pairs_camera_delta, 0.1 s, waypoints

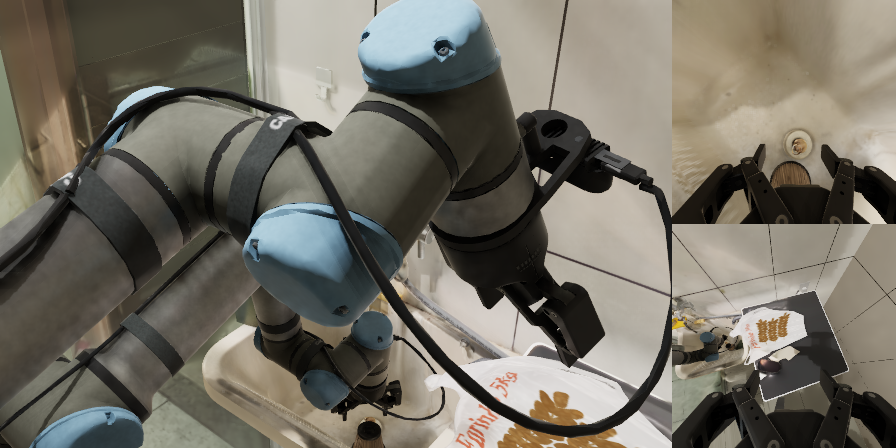R 169 89 624, 40 62 67, 55 42 -72, 87. L 59 400 1533, -1 67 74, 99 -9 11, 81. Camera 1163, 0 -86 -51

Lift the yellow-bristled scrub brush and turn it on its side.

L: position x=-48 y=-41 z=-24 rotation rx=-0.8 ry=-5.2 rz=-13.4 grip=+1
